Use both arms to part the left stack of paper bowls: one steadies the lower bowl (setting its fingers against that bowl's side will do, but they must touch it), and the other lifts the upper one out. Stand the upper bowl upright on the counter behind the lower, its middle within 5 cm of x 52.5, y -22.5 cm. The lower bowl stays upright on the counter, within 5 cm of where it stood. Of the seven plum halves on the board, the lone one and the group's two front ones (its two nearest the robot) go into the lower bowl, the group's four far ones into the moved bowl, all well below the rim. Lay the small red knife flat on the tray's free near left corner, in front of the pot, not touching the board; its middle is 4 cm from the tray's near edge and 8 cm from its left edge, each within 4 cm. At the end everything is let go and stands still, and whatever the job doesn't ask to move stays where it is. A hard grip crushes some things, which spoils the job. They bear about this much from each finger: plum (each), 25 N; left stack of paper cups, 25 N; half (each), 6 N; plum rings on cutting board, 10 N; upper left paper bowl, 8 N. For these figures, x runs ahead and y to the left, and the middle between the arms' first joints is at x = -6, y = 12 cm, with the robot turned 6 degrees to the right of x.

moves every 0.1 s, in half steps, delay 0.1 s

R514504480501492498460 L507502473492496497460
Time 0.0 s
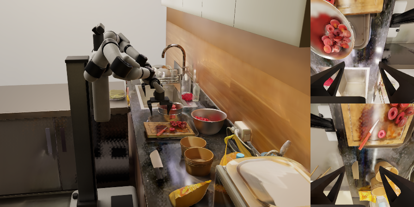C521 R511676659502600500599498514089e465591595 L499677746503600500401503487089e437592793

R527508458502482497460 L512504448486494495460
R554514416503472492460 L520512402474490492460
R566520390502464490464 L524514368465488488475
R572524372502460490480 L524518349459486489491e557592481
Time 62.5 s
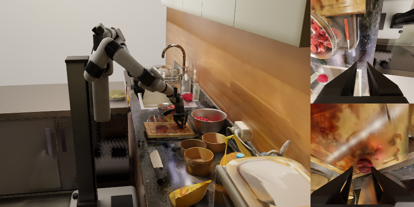C521 R548710693519598491543500591047e494614634 L480682742513599503402514485024e431581789

R498504506502498501482
R498502506502498501490
R498502506
R498494506
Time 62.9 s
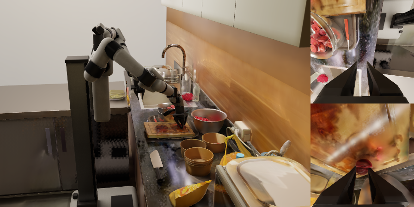C521 R548711693519598491542500591030e494614634 L480682742513599503402514485024e431581789

R498484506
R499466504
R501450506
R507448500
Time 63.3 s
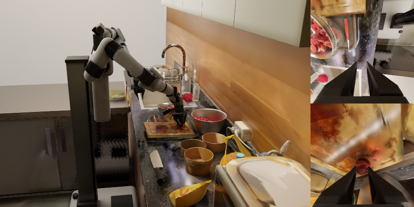C521 R547708694518598492541500591030e494613633 L480682742513599503402514485024e431581789

R506456499
R500476500
R499488502
R500496500
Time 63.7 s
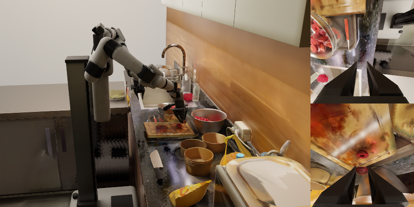C521 R547702694519598492541499591030e494609631 L480682742513599503402514485024e431581789

R499496502
R499496502
R500494500
R501494503
R502496501
hold
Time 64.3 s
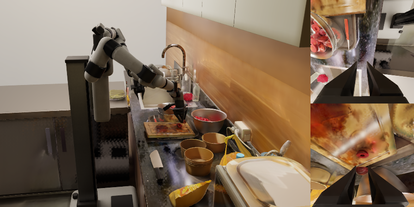C521 R547702694519598492541499591030e493608631 L480682742513599503402514485024e431581789

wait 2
R505482486502502497500
R509464472505506496500
R531450434510514492500
R549446405514520490500
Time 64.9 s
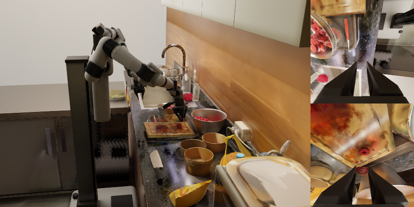C521 R548696690520598495544495590030e492605626 L480682742513599503402514485024e431581789

R568466381514524487500
R573488378515522489500
R579504387516522491500
R581512391515522493500
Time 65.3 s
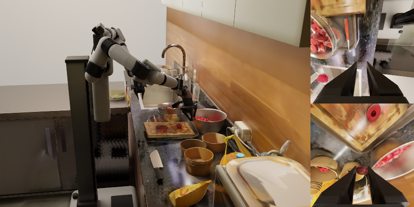C521 R562689671527596502555483582030e488601617 L480682742513599503402514485024e431581789

R587520400515522493500
R589524411515520493500
R569550439511514495500
R545574473507506500500
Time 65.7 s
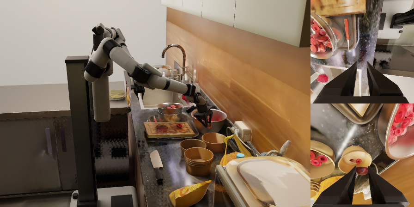C521 R581690650534594506565472570030e489606617 L480682742513599503402514485024e431581789

R519582504
R504580515
R503558514
R500544510
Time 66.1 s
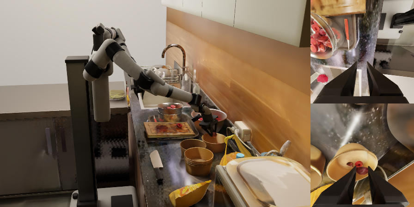C521 R587702648534594507567471569030e493615627 L480682742513599503402514485024e431581789

R498536506
R497532505
R494522505502498501519
R492516504502498501519
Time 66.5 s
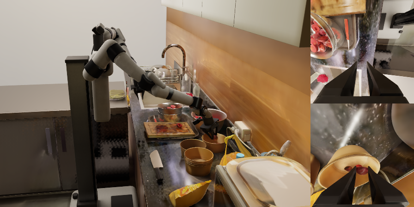C521 R588706648534594507567471569033e495618632 L480682742513599503402514485024e431581789

R493510500500498500512
R494510498
R496510499
R497508501
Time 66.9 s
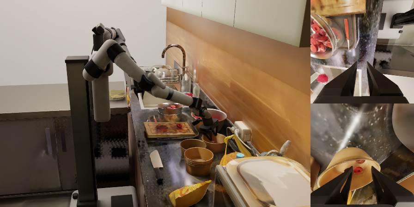C521 R588707649534594508566471569048e495618632 L480682742513599503402514485024e431581789

R496508499
R495506497
hold
hold
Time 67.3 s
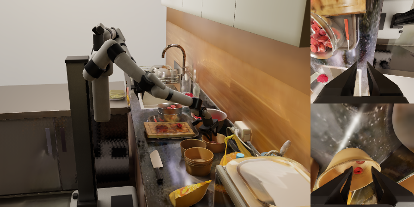C521 R587708649534594508566470569048e495618632 L480682742513599503402514485024e431581789

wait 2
R496476499
R490452498
R492418490
R498392482
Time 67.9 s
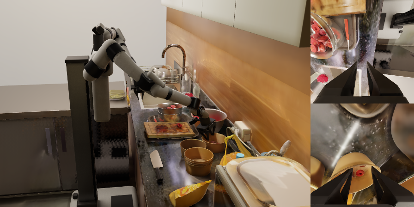C521 R583705651532594510565471570048e493615627 L480682742513599503402514485024e431581789

R473408501496498502500
R444436524494492508500
R416474554493486514500
R402498575493482517500
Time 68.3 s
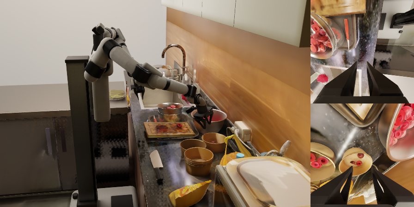C521 R573690655527596509563475574048e488604616 L480682742513599503402514485024e431581789

R401506587492480519500
R406504593492480519500
R421500603493482517500
R426504617495480518500
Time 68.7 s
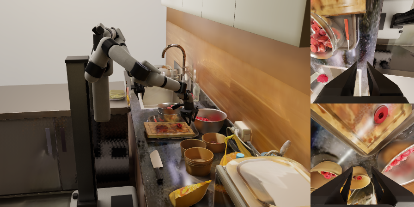C521 R555693671514599507557486581048e487602616 L480682742513599503402514485024e431581789

R436506616495480518500
R447508604494482515500
R463520574495488511500
R475534551496492509500
